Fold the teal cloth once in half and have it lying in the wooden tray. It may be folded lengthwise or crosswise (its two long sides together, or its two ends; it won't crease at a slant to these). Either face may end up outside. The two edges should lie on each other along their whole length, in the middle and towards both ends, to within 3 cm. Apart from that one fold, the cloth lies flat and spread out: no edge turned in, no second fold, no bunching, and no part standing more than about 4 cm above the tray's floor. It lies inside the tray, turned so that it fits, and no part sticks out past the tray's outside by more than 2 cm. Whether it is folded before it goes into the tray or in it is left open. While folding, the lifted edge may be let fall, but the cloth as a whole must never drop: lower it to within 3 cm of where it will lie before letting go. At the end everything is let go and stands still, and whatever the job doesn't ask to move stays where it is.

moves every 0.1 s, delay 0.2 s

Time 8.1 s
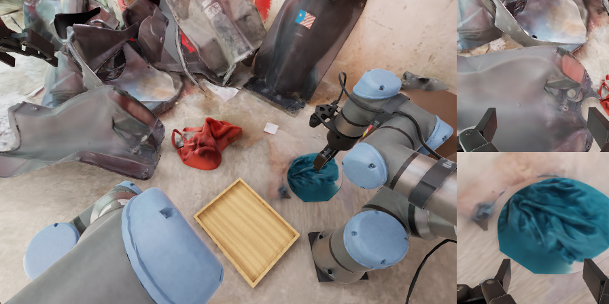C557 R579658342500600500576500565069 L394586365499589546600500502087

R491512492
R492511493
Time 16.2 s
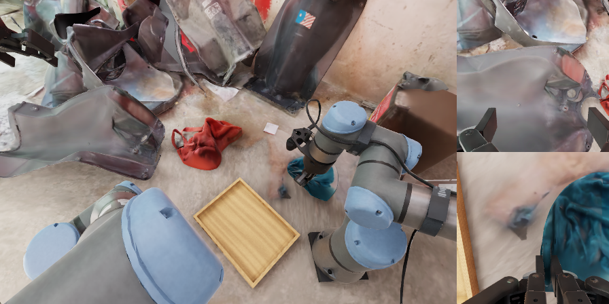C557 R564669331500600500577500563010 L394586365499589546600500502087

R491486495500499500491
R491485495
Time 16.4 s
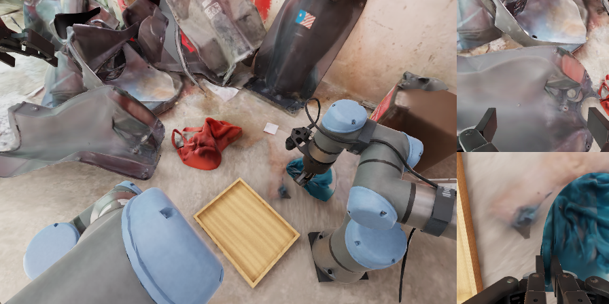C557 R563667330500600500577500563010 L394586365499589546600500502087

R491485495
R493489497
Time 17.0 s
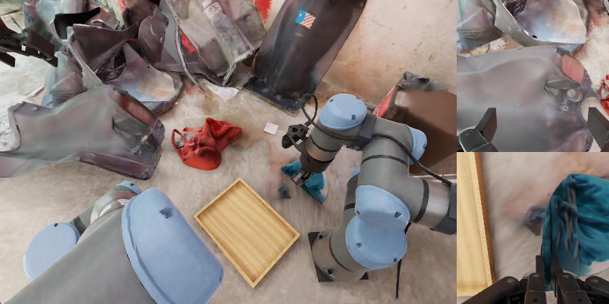C557 R559662327500600500577500564009 L394586365499589546600500502087

R486493491500498500491
R486493491
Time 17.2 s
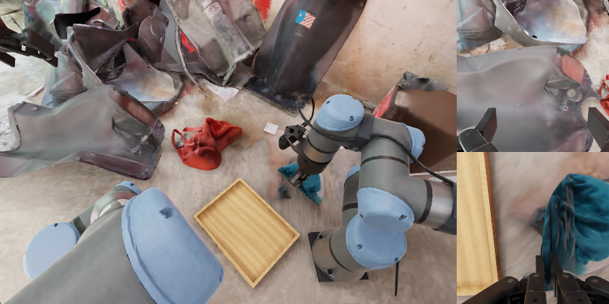C557 R556660326500600500576500565009 L394586365499589546600500502087

R487494493
R487495492500499501491
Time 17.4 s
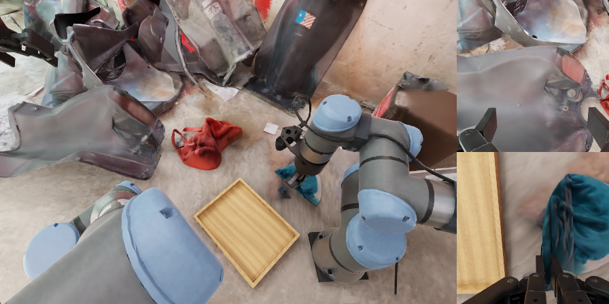C557 R554659324500600500575500566009 L394586365499589546600500502087

R486496492
R485496491500498501491
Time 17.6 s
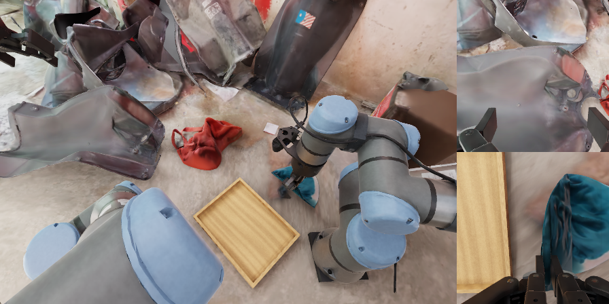C557 R552659323501600500575500566009 L394586365499589546600500502087

R485495492
R486496491
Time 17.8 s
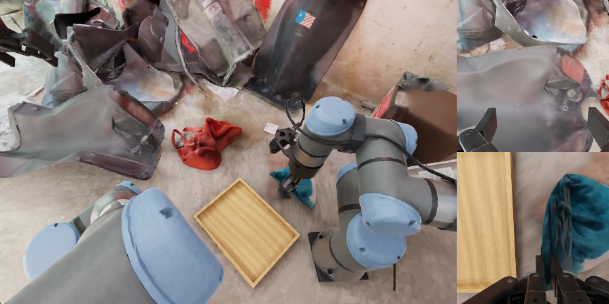C557 R550658321500600500575500567009 L394586365499589546600500502087

R485496491500499500491
R486496491
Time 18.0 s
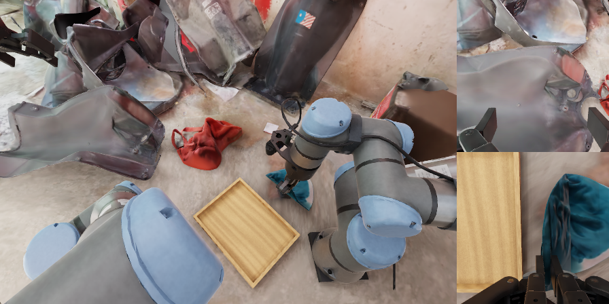C557 R547657320500600500574500567009 L394586365499589546600500502087

R486496492
R486496492500499500491
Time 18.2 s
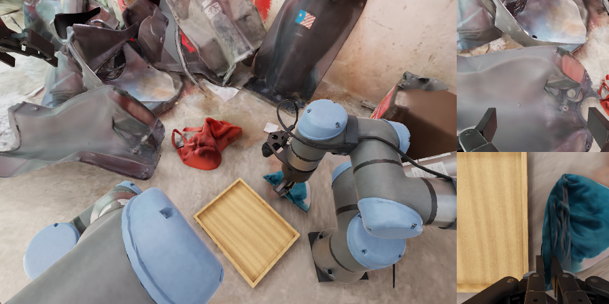C557 R545657318500600500574500567009 L394586365499589546600500502087

R485496491
R485496491500498500491
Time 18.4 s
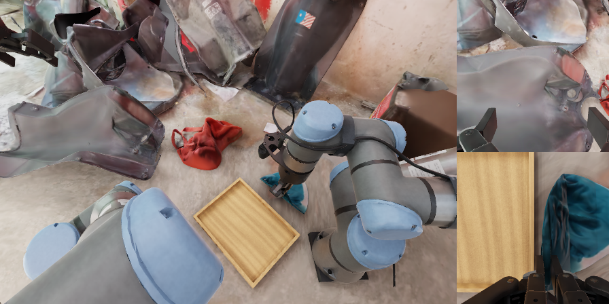C557 R542656317500600500573500568009 L394586365499589546600500502087

R486496491
R486496491
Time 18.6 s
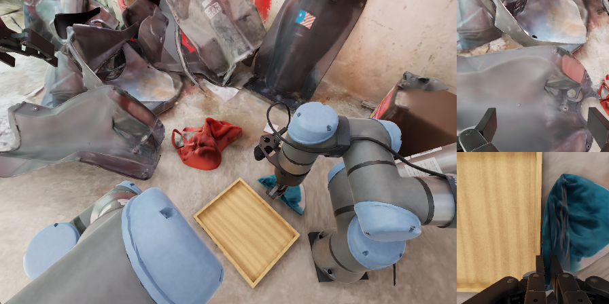C557 R540656315500600500573500568009 L394586365499589546600500502087

R486496491500499501491
R486497491
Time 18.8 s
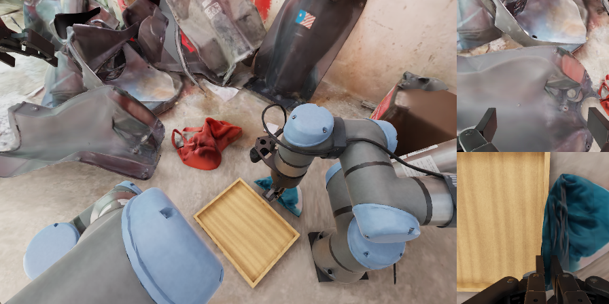C557 R537655313501600500572500569009 L394586365499589546600500502087

R486497491499498501491
R486497490
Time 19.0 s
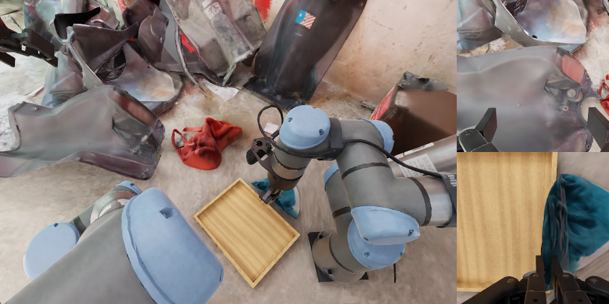C557 R534655312500600500572500570009 L394586365499589546600500502087

R486497490
R486498489
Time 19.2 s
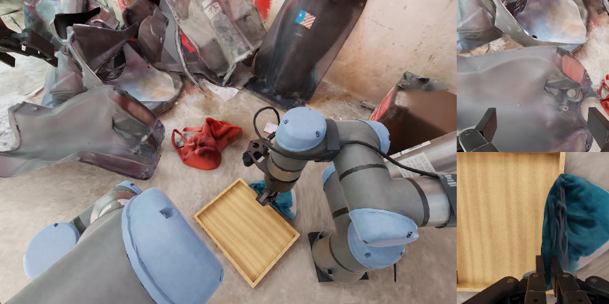C557 R532655310500600500571500570009 L394586365499589546600500502087

R486498490499499501491
R488498491
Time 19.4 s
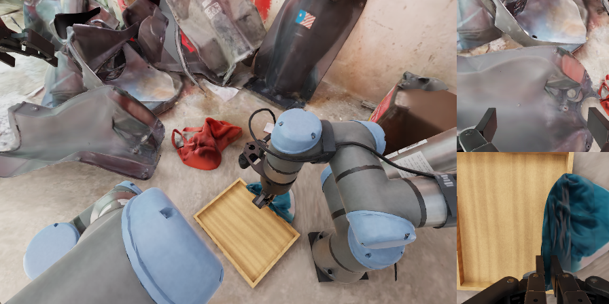C557 R530654309500600499571501571009 L394586365499589546600500502087

R488498491499500502491
R488499489499500502491
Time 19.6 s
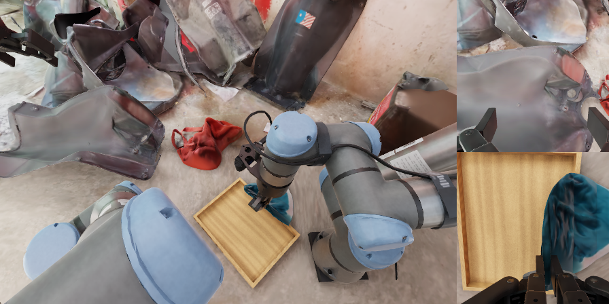C557 R527654307499600499571501571009 L394586365499589546600500502087

R487499488498500502491
R487500488498500502491
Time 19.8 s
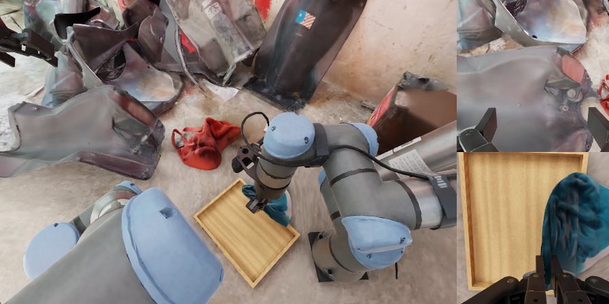C557 R525654305498600498571502571009 L394586365499589546600500502087

R487499489
R487499488499500502491
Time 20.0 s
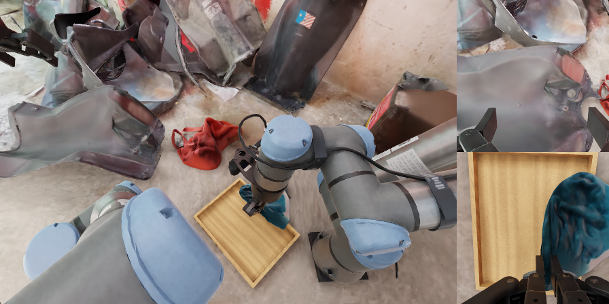C557 R523654303497600497571504571009 L394586365499589546600500502087

R491499492
R490499491498499502491
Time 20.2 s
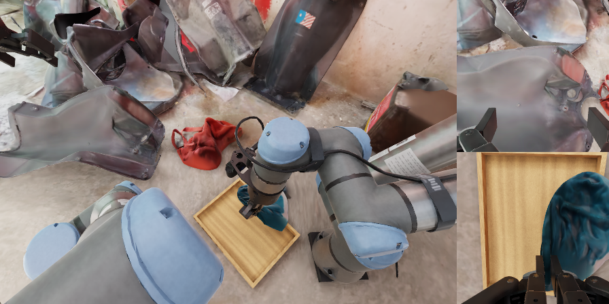C557 R521654301496600496571505571009 L394586365499589546600500502087

R489500491
R487500488498500502491
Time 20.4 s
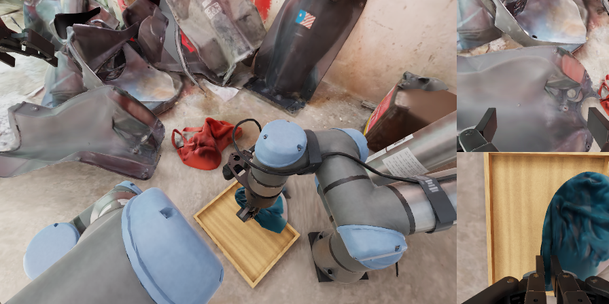C557 R519654300495600496571506571009 L394586365499589546600500502087

R487500488498500502491
R487499488498500502491
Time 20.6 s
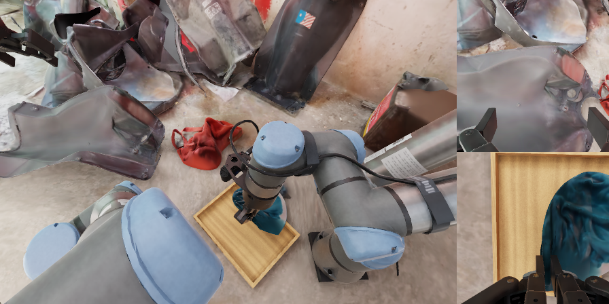C557 R517654298494600495570508571009 L394586365499589546600500502087

R487500488498500502491
R491499491
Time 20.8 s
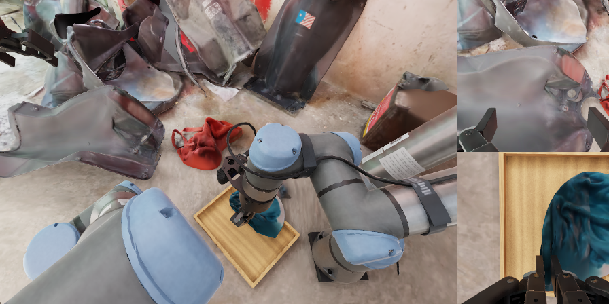C557 R515654296493600494570509570009 L394586365499589546600500502087

R491499491
R490499490499499501491
